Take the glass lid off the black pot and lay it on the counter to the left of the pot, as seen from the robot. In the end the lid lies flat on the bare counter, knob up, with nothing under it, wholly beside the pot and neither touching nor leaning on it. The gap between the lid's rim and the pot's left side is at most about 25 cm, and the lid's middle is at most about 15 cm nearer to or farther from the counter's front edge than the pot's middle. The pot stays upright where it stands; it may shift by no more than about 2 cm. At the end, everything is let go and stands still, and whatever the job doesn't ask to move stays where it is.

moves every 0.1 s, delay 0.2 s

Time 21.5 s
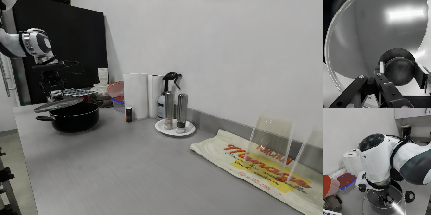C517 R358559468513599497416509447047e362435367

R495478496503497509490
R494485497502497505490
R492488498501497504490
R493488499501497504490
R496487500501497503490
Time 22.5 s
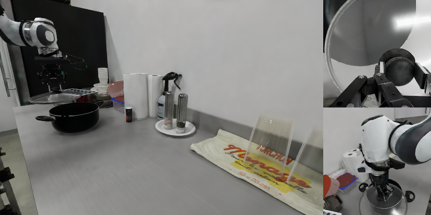C517 R357550468500600501416500445047e364431361

R499502499
hold
hold
hold
R491501503500499500490
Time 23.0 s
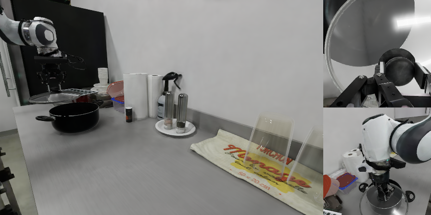C517 R356550467500600500417500445047e364431361

R483501505
R466501510
R452501513500498500490
R440502517
R435502521500499500490
R434504524500499500490
R436505526500499499490
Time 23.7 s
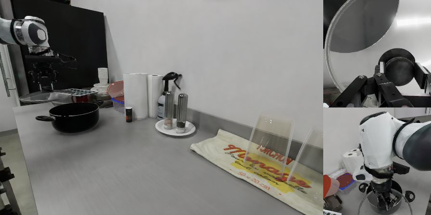C517 R340549468499600500419499441047e360432363

R440514527500499498490
R442521527
R455538525500500498490
R467551523500500498490
R484562519500500498490
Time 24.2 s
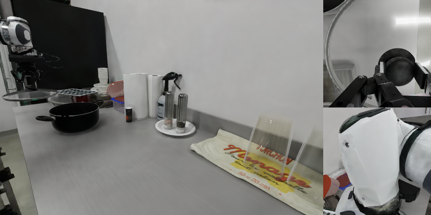C517 R317551473498600500422499438047e354436369

R495567518
R500565517
R501560516503501498490
R499550515503501498490
R498542514503501498490
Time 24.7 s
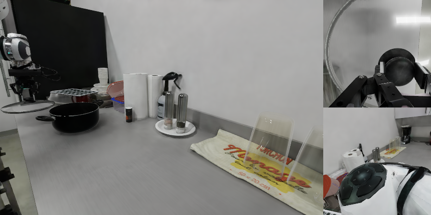C517 R312572475498600497423497436047e352447380

R497531513503502498490
R497524512503502498490
R498516511503502498490
R498512511503502497490
R498509510503502497490
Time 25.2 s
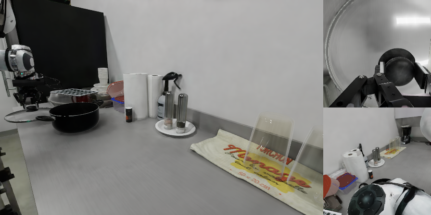C517 R311582475497600497424496436047e352454384

R498509509503501497490
R499509508503501497490
R499510508503501497490
R499509507502501498490
R498507505
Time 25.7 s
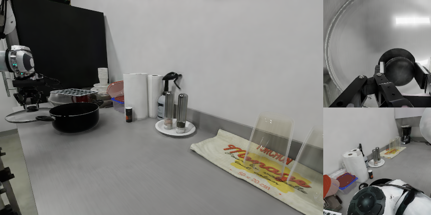C517 R311582477499600499423498436047e352454384

R499504504
R500501502
R501499501
R501498500
R501498499
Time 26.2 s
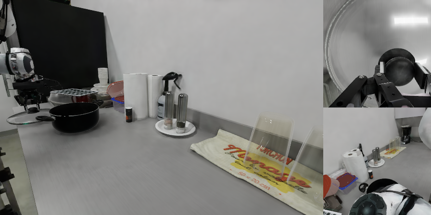C517 R311585478500600500423500436047e351457386

R501498498
R501499498
R501499498
R501499498
R501499498
R501499498
R502503499
R504507500
R505510501
R505513502
R503514503
R501513504
R499511505
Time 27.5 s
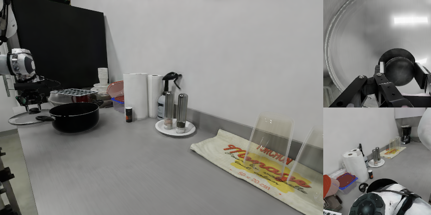C517 R313586478501600499422500437047e351457386

R498508505
R498506506
R498504506
R498504505
R498504505
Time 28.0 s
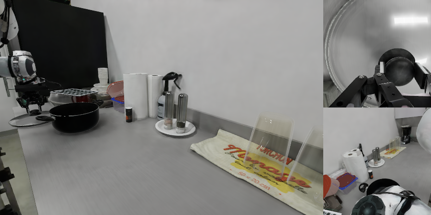C517 R313588478500600499422500437047e351458387

R498504505501499501540
R498504504501500501540
R499504503500499501540
R499505500500499500533
R499507497499499500523
R499507496499499500513
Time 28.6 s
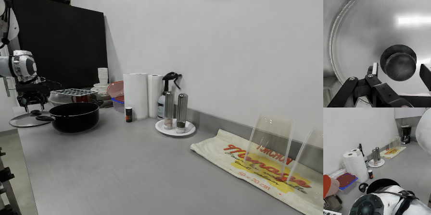C517 R313587480500600501422501437070e351459387

R499505497
R500502499
hold
hold
hold
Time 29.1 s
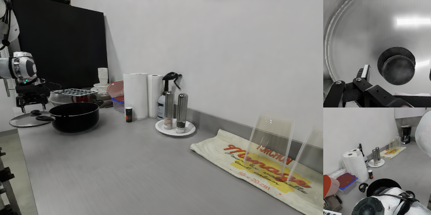C517 R312589479500600500423500436088e351459387

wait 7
R501488499
R501477499
R501458499
R501441497
R500435492
R501434488497501501500
R502448485496501501500
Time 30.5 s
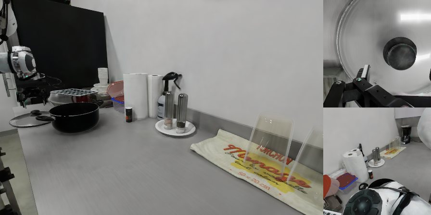C517 R312577483501600503423503436088e351455385

R502462483496501501500
R502480482496501502500
R501491483496500502500
R500497484496500502500
R500498485496500502500
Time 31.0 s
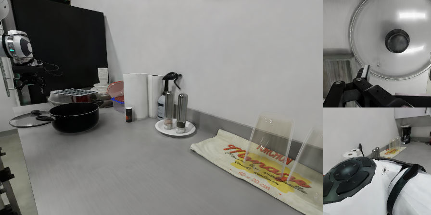C517 R313563483502600504423504436088e351447380

R499497486496501502500
R499497487496501502500
R500496489497501502500
R501496492
R501497495
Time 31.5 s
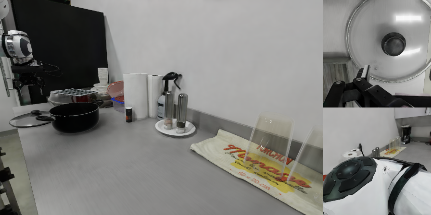C517 R312564480500600501423501437088e351447379

R501499498
R500500500
hold
hold
hold
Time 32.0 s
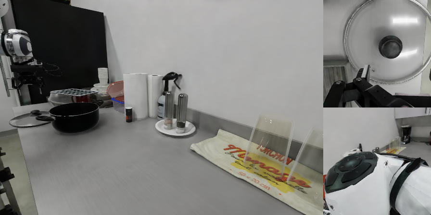C517 R313563479500600500422500437088e352445378

hold
hold
hold
hold
hold
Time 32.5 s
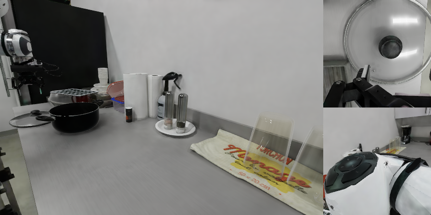C517 R313563479500600500422500437088e352445378

hold
hold
hold
hold
hold
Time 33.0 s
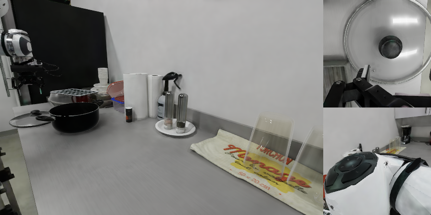C517 R313563479500600500422500437088e352445378

done
